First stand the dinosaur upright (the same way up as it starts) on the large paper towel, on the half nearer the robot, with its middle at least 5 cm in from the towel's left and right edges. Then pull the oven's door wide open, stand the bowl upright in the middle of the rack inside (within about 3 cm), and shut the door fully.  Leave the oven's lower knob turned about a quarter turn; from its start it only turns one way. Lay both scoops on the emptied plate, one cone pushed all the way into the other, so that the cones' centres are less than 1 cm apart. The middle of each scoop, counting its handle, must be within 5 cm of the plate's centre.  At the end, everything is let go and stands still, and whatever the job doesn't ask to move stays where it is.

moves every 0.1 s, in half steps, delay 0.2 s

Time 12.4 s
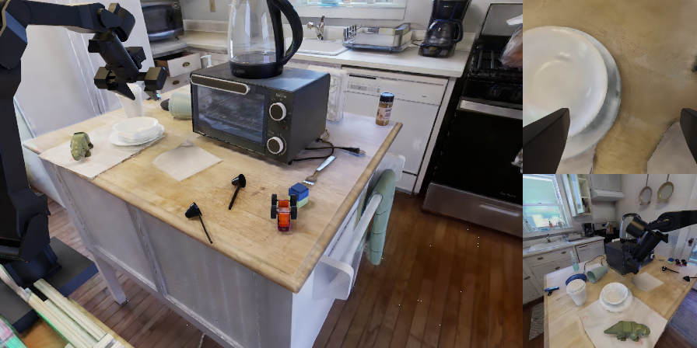C532 R420560456511586550598500479064

R666432434513542494500
R633442434510534495500
R600456443506526496500
R556476465503516497500
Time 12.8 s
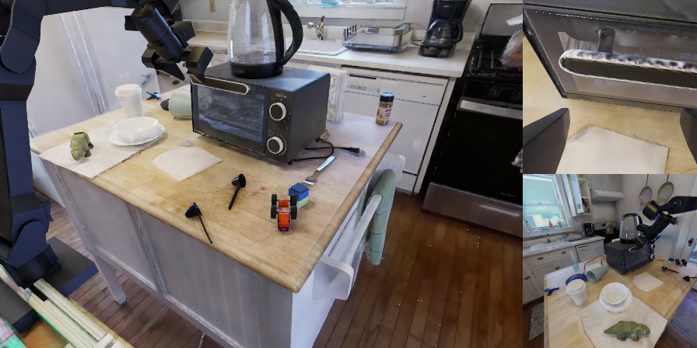C532 R457545445530581551586500449064

R520492486503506499500
hold
hold
hold
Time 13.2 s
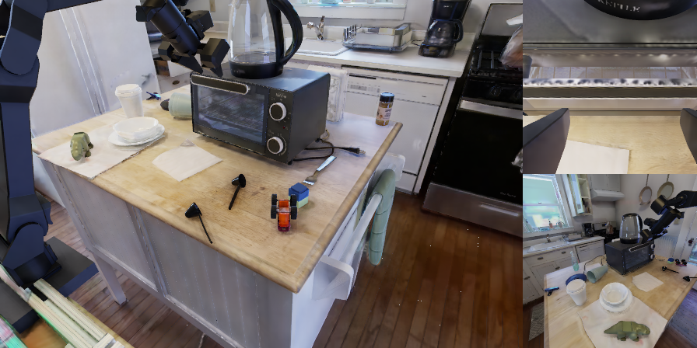C532 R467541438536579550581500441064

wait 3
R507500509500500500495
R512502519500500500495
R514502526500500500490
R514506525499500502490
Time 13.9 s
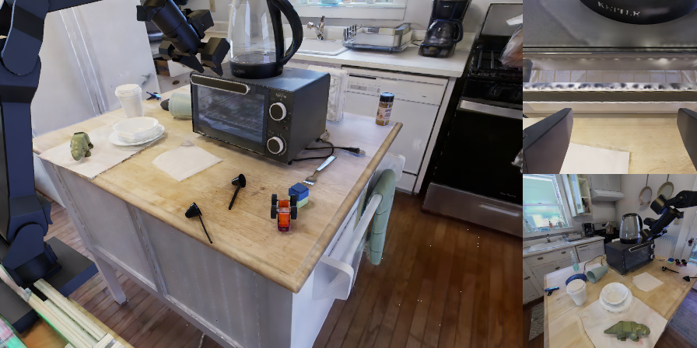C532 R468541439536579550581500441059

R512504524500500500490
R515506523500500500490
R513510518500500500490
R511510517500500500490
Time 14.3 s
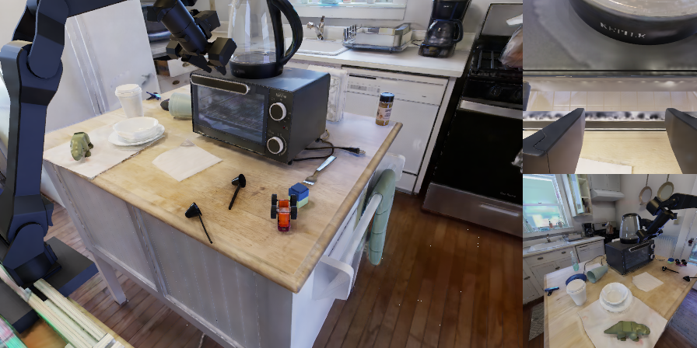C532 R471542445536579550581500442033

R508514512500500500490
R507516511500500500490
R507518509500500500491
R505516508500500500490
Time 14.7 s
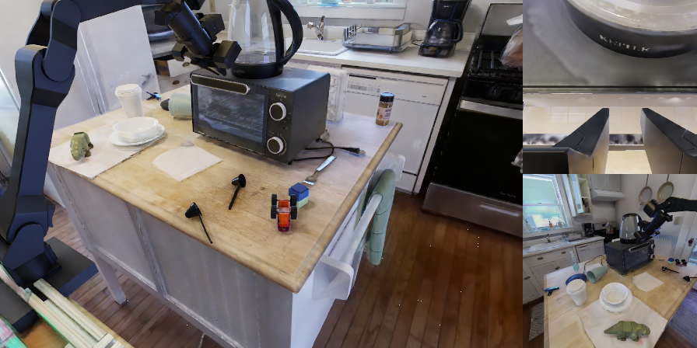C532 R473544447536579550581500442020

R500514500498500499495
R494510493498500499495
R488506485500500500496
R486506480
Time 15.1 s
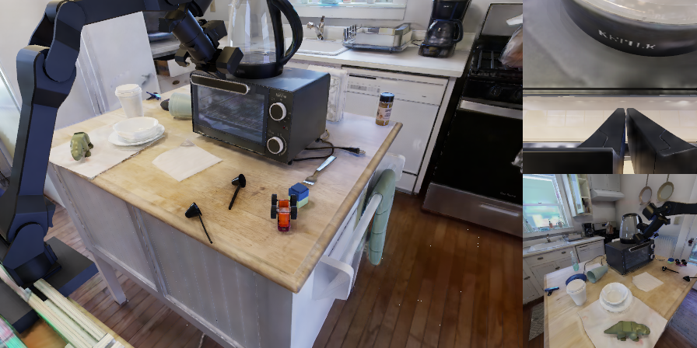C532 R473547448536579550581500442001

R485508477
R483508477
R483510477497500501505
R485510477
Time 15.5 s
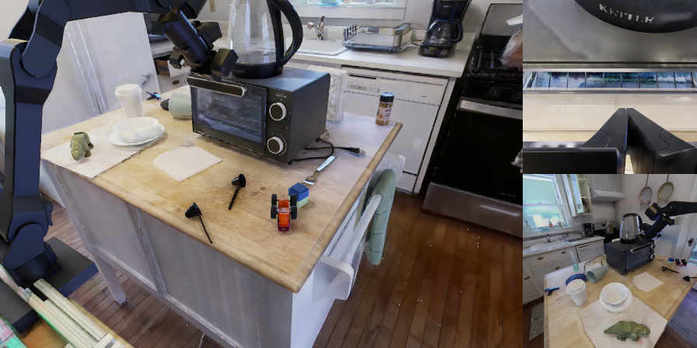C532 R470547444536579550581500441000

R484510479
R482512479
R484514479
R485516477
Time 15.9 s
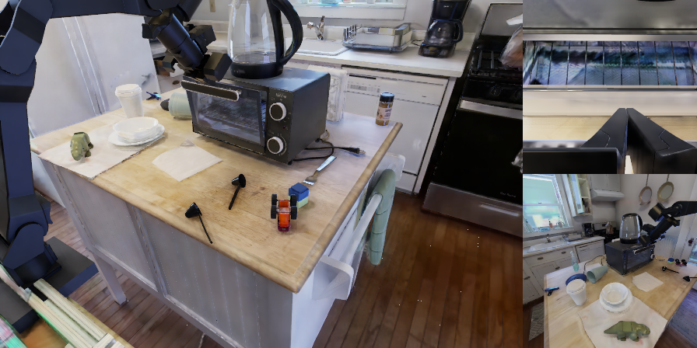C532 R467549440536579550581500441000

R485514477
R484514479
R484514481
R484514479
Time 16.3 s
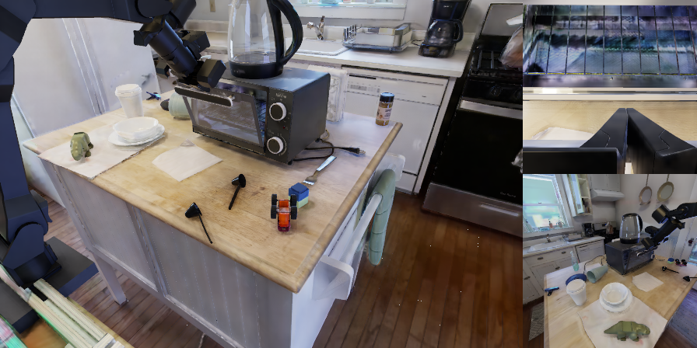C532 R464551435536579550581500442000

R486516480
R486514480
R486516480
R486518480
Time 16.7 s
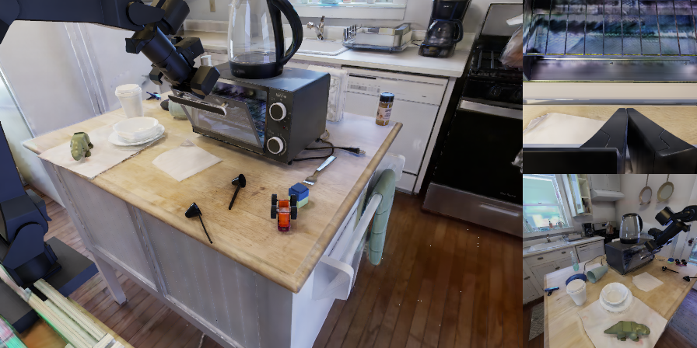C532 R461554431536579550581500442000

R485518482
R485518482
R487514482
R487518482503500499500
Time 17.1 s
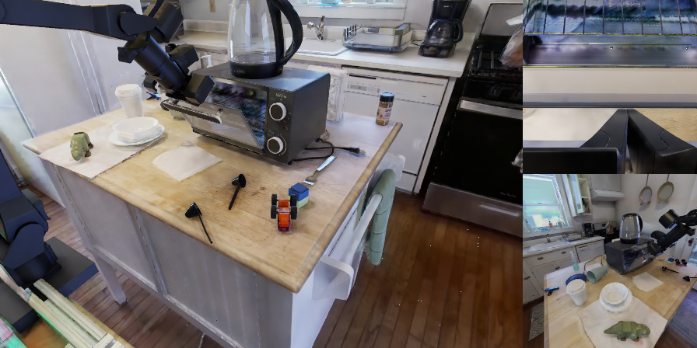C532 R458557427536579550581500442000

R487518482
R489518483505500498500
R487520484506500496500
R488520485506500496500
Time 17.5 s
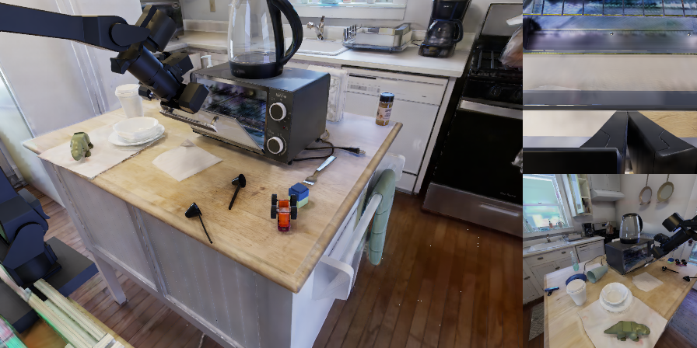C532 R456561423536578551581500442000

R488522485506500496500
R490520486506500496500
R490522486506500496500
R490522486
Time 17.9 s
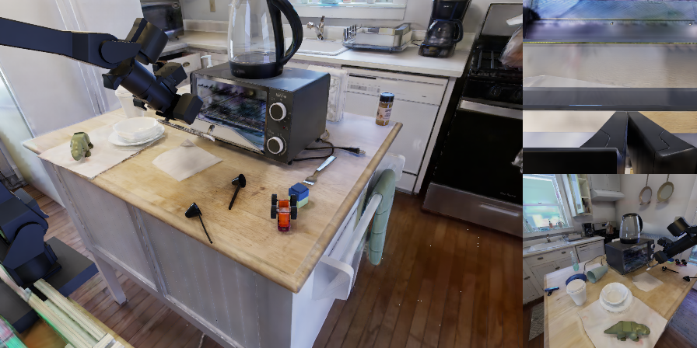C532 R453565420539575554581500442000

R490522488505500498500
R490522488506500496500
R490522486506500496500
R490520488506500496500
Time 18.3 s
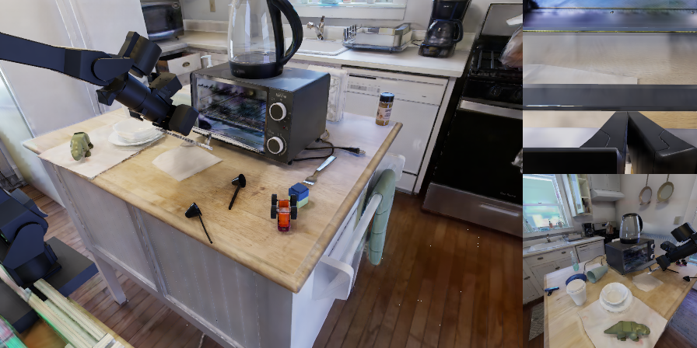C532 R451569417540572556581500442000

R492522488506500496500
R492524488506500496500
R491524490506500496500
R493524491506500496500
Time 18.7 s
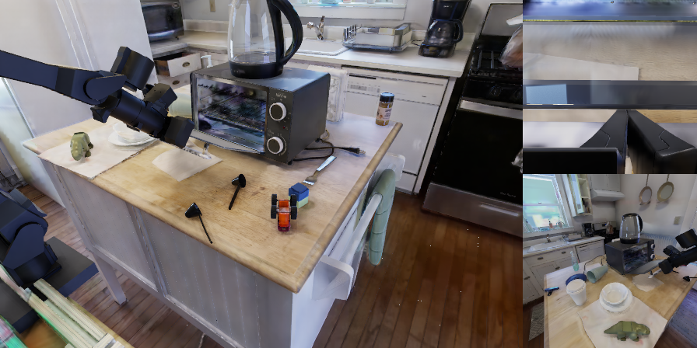C532 R449574415542569559581500442000

R495522492506500496500
R495524492506500496500
R495526492506500496500
R494524493506500496500
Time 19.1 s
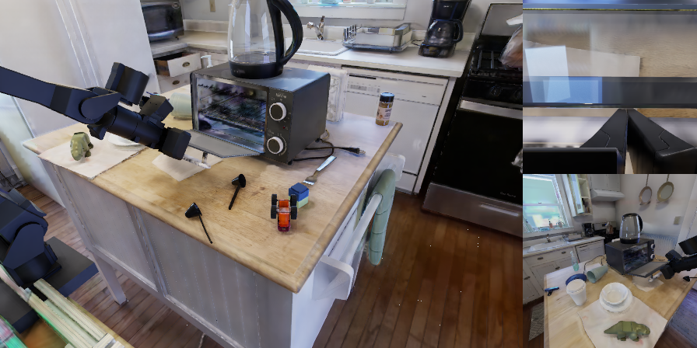C532 R448579413544566561581500442000

R493526495506500496500
R496526494506500496500
R496516494
R496506494503500499500
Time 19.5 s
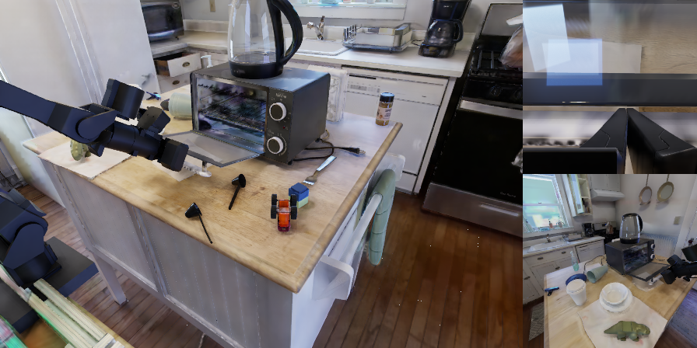C532 R447584411546562564581500442000

R493496491
R492490488
R490486486
R488484485502502501500
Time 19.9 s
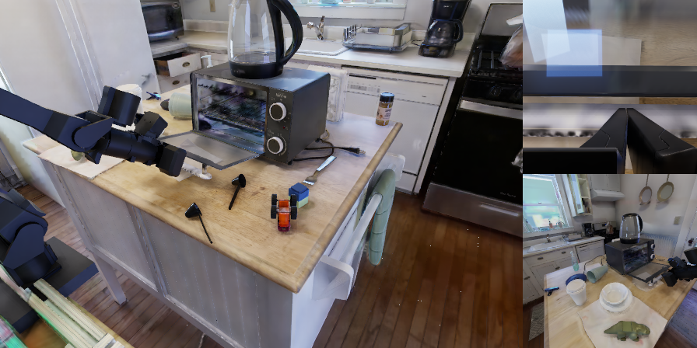C532 R446585410547560565581500442000

R492482488506506507514
R495478492510512512507
R496474494514518520506
R497474497516520525500
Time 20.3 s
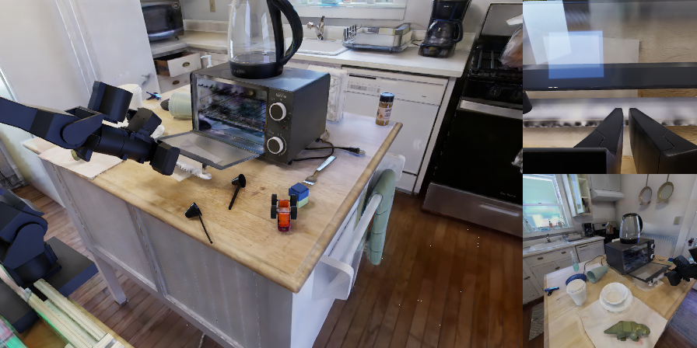C532 R444581407547560565579504439007

R499470497518522526510
R499472497518522526500
R499470497518522526508
R499472497518524526507
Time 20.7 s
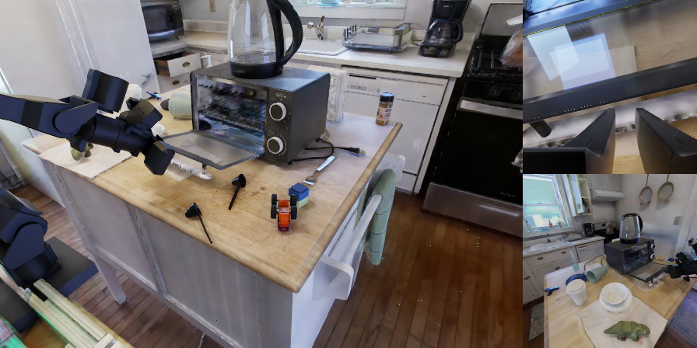C532 R443576407547560565568523430012

R497472497518524526508
R497472497519522524505
R499470497519522524509
R499470497518522526506
